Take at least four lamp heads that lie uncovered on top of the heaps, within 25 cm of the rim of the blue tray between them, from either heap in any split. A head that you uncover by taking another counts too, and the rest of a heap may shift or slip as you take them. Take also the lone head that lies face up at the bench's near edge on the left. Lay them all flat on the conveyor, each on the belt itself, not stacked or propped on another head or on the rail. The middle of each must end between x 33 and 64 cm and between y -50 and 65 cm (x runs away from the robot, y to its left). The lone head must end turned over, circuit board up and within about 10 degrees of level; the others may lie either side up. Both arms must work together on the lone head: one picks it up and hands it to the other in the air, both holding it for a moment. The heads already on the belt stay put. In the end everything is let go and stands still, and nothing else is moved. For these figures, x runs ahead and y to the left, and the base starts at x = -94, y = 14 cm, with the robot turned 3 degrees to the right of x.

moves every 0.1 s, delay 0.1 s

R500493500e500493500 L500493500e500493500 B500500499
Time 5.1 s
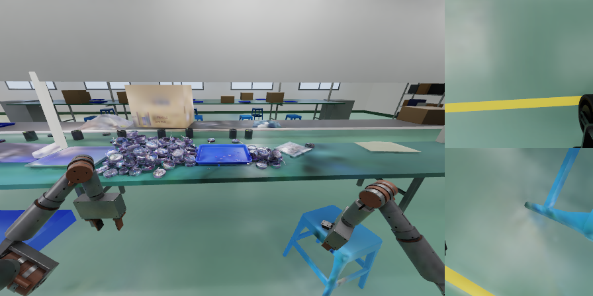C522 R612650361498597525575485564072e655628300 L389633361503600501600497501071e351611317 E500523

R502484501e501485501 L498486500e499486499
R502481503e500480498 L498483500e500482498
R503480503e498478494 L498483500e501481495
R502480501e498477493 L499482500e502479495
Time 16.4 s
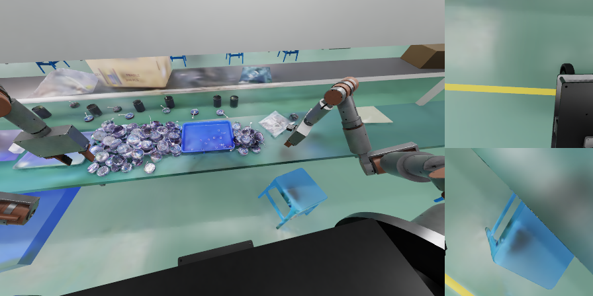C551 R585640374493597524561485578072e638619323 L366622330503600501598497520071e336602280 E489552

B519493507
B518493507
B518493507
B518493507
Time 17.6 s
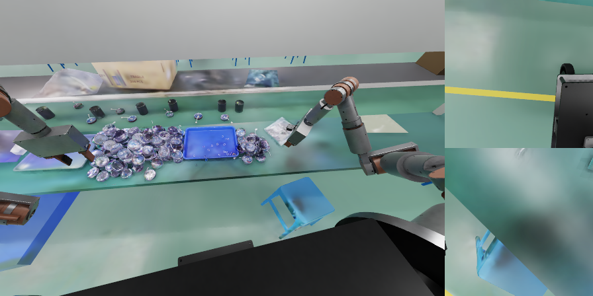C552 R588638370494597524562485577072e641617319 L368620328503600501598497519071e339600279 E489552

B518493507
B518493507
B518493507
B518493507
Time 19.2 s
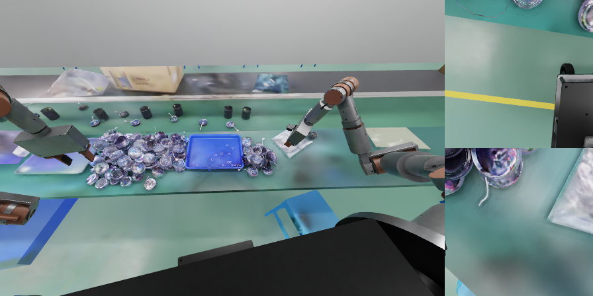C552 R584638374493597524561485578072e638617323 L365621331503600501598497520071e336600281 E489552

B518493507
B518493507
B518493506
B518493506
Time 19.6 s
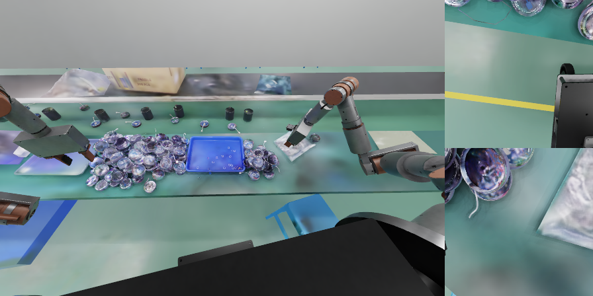C552 R588640373494597524562485577072e641619322 L369623332503600501598497519071e339602283 E489552

B518493507
B518493507
B518493507
B518493507
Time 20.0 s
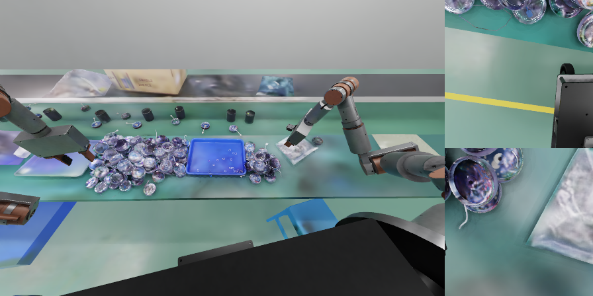C551 R584640375493597524560485578072e638619325 L366623330503600501598497521071e337602280 E489552

B518493507
B518493507
B518493507
B518493507
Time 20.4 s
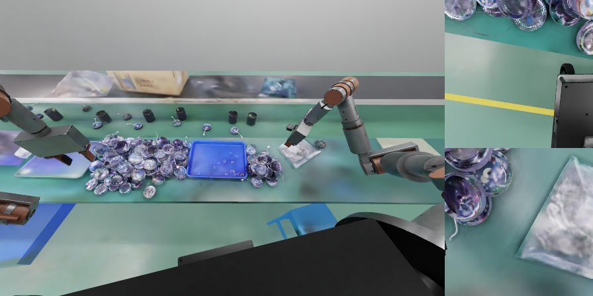C551 R584639375493597524561485578072e638618324 L365622332503600501598497520071e336601282 E489552

B518493506
B518493507
B518493507
B518493507
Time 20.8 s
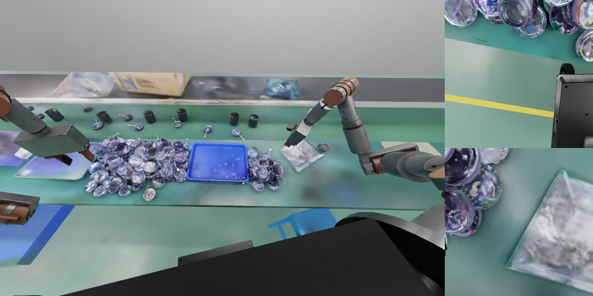C551 R584639376493597524561485578072e638618326 L365622332503600501598497520071e336601283 E489552

B518493507
B518493507
B518492507
B518492506
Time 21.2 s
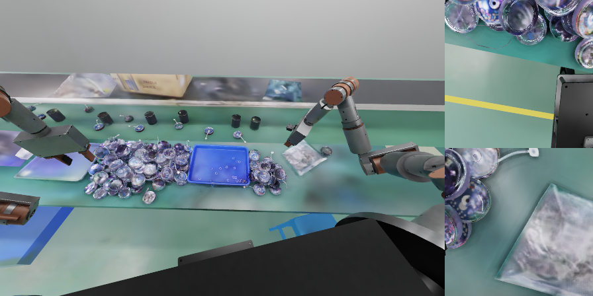C551 R582638375493597524561485578072e636617325 L364621330503600501598497520071e335600280 E489552

B518493506
B514494505
B509496503
hold
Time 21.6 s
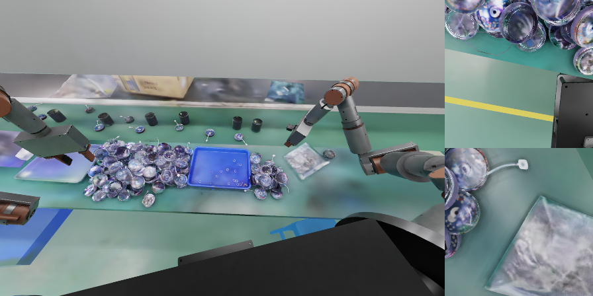C551 R585640375493597524561485578072e639619325 L366622331503600501598497520071e337602282 E489552

hold
hold
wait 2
R495502495499501500500
R491505489498502500500
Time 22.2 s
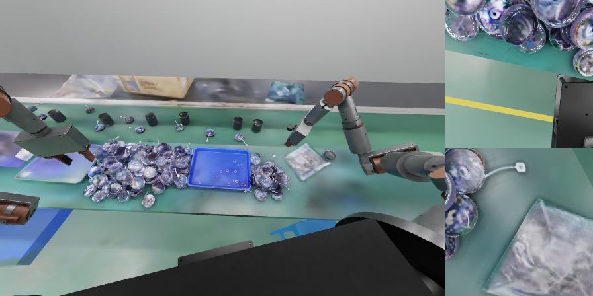C551 R585640375493597524561485578072e638619324 L366622331503600501598497520071e337602281 E489552

R480510477496505500500
R472515468494508499500e484505502
R465518462493508500500e480506502
R465519459492508499500
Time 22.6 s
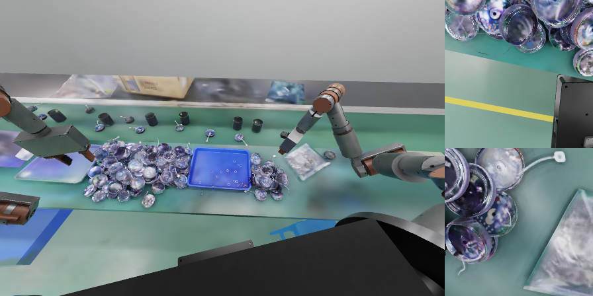C551 R576645364496598517569490572072e632622324 L366622331503600501598497520071e337602281 E489552

R462520456491508499500
R461520457492509500500e470513494
R464520460493508500500e478508495
R470519465493506499500
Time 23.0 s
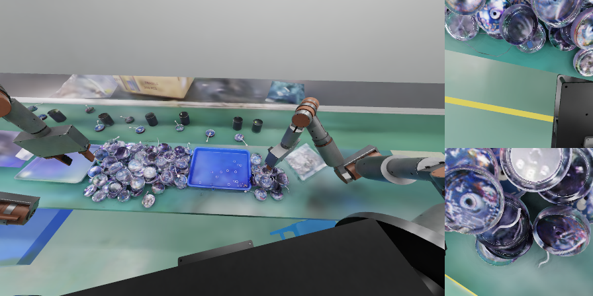C551 R561654346499600506578497563072e620628321 L366622331503600501598497520071e337602281 E489552

R479518476495505500500
R487516485497503500500e501501497
R495511492e510493505
R500506499
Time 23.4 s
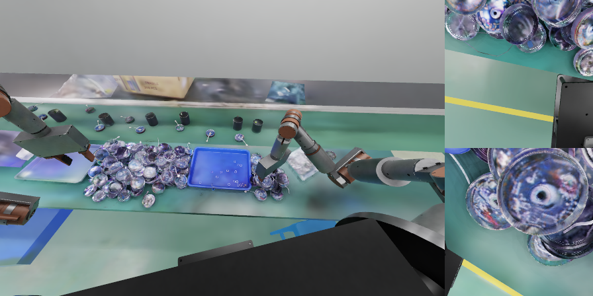C551 R553661337500600499582500558072e615631319 L366622331503600501598497520071e337602281 E489552

R501503501
hold
hold
hold
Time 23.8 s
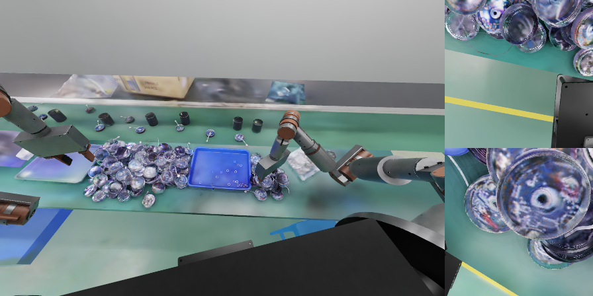C551 R553662337500600500582500558072e616630320 L366622331503600501598497520071e337602281 E489552

R502503499
R504507499
R507514499
R510520498501500501500e525495497
R509521498e525494498
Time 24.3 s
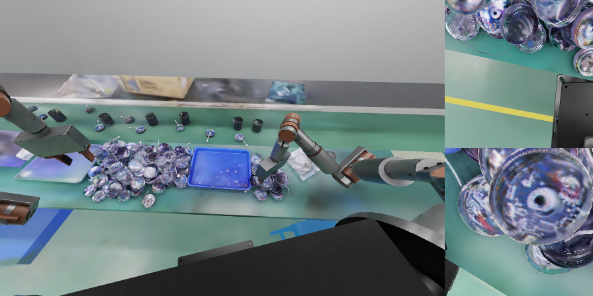C551 R554665337499600500582501558072e619630318 L366622331503600501598497520071e337602281 E489552

R508520499
R504517499
R502514499
R500509499
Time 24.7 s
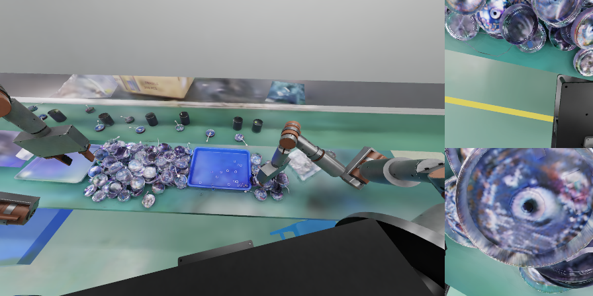C551 R557674336498600501582501558072e626630316 L366622331503600501598497520071e337602281 E489552

R500505499
R500502500500500500460
R500501500500500500460e503495505
R500501500500500500460e503495506
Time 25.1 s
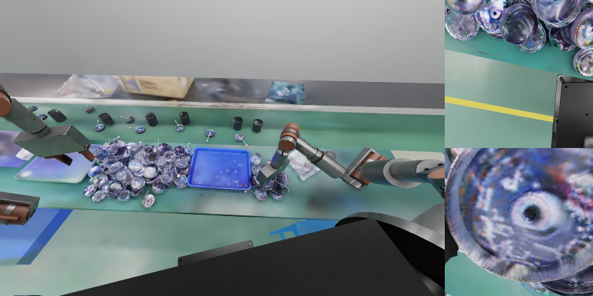C551 R557676336499600501582501557063e627630315 L366622331503600501598497520071e337602281 E489552

R501500501500500499460
R501500500499500500460
hold
hold
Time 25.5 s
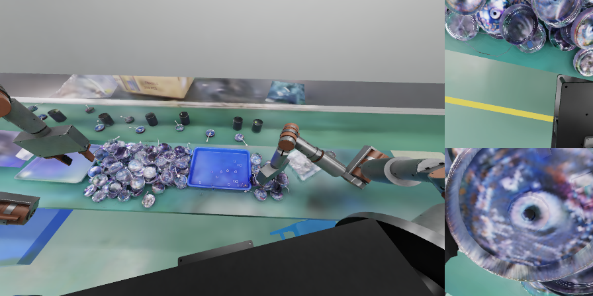C551 R557676336498600500582501558063e628629317 L366622331503600501598497520071e337602281 E489552

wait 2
R500495500
R500490500
R500481502
R501474503
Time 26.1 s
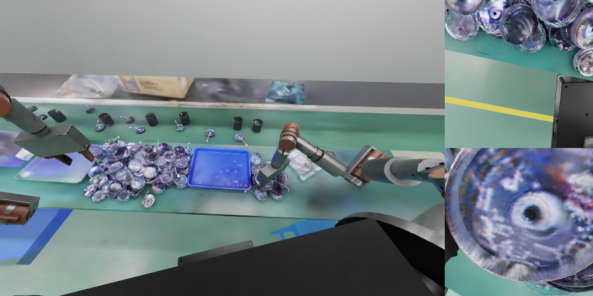C551 R557674336499600499582501558063e628628317 L366622331503600501598497520071e337602281 E489552

R510478514501500500490
R519485524e519480515
R532495537502500499490e532476511
R541502546
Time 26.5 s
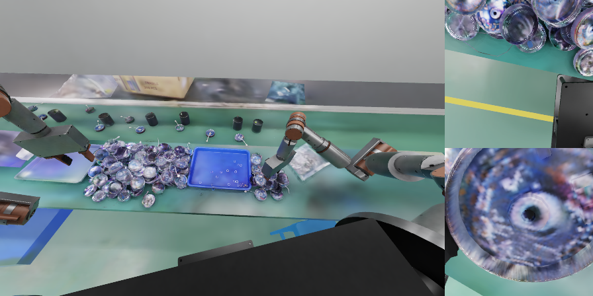C551 R563666343499600500581500558063e632622322 L366622331503600501598497520071e337602281 E489552

R545506548
R545507548501501499490
R545507547
R545507547502500499490
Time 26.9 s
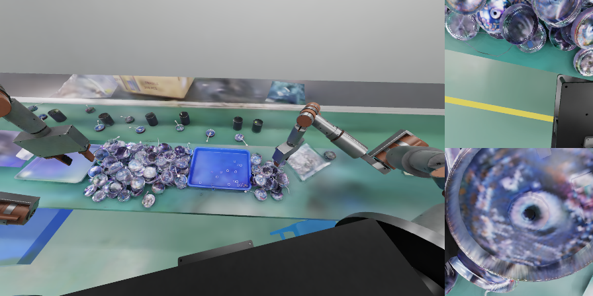C551 R581669364500600503581498558063e645613324 L366622331503600501598497520071e337602281 E489552

R545507548
R544507548
R543506548501501500490
R543505548502501500490
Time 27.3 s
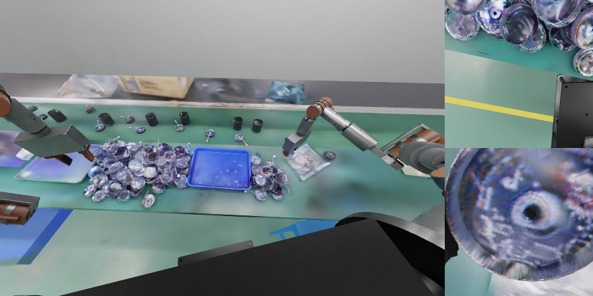C551 R600673384501600504581497559063e651607325 L366622331503600501598497520071e337602281 E489552

R543506547
R542506548502501499490
R539507545
R535510541
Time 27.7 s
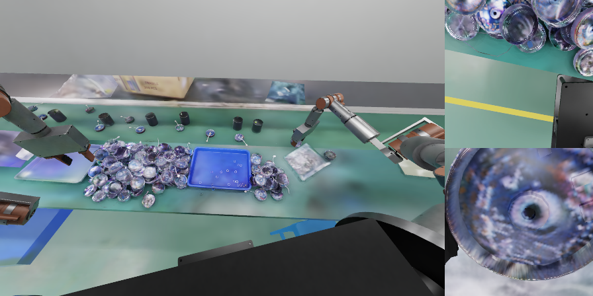C551 R618676404502600506581495558062e650604329 L366622331503600501598497520071e337602281 E489552

R526514533
R519517525
R511517515
R505515509
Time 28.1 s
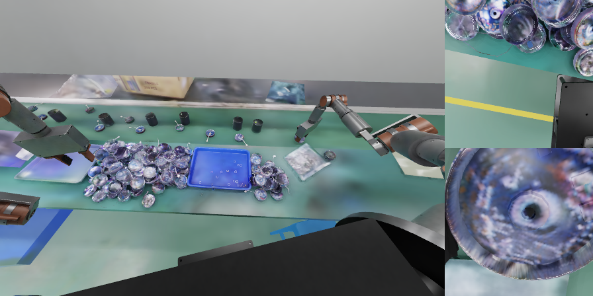C551 R629682416502600507581494558062e642602335 L366622331503600501598497520071e337602281 E489552

R501509504
R499504501
R500502500501500500514
R499501500501500500511
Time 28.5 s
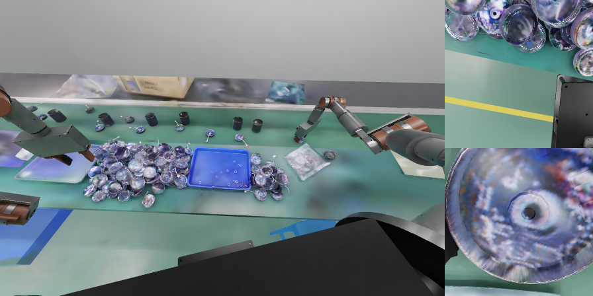C551 R630686419502600507581494558064e639602337 L366622331503600501598497520071e337602281 E489552

R500501500500500500507
hold
hold
hold
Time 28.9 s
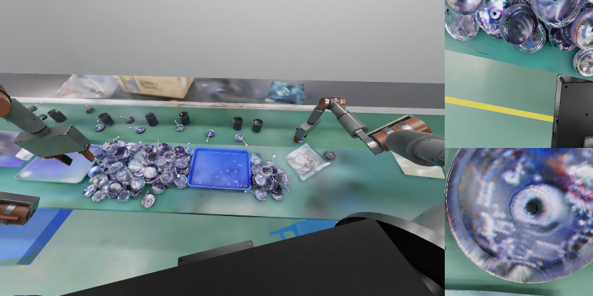C551 R630687418502600508582494558074e639603337 L366622331503600501598497520071e337602281 E489552

hold
R500493500
R500487500
R492480493500502500500
R484474485499505501500
R471479472499508501500
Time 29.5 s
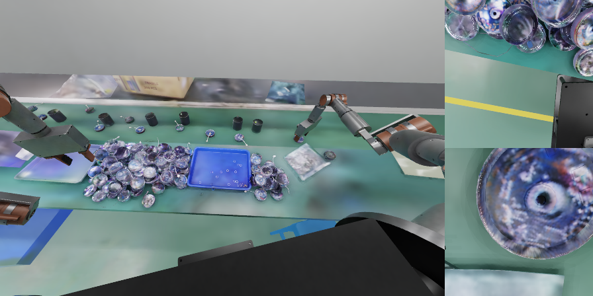C551 R627680417502600508583494556073e642602335 L366622331503600501598497520071e337602281 E489552

R460485463499511500500
R455490457499511500500
R453491456499511501500
R452491455498512501500
